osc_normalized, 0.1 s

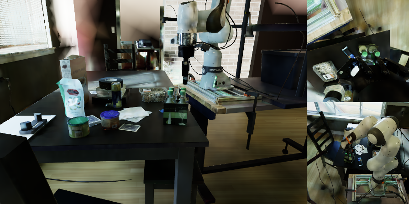R 295 290 199, -1 1 -100, 40 92 1, 43. Camera 649 1162 402, -21 -93 -32, -98 22 0

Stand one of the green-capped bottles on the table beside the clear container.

[0.000, 0.003, 0.001, 0.000, 0.000, 0.000, 0.01]
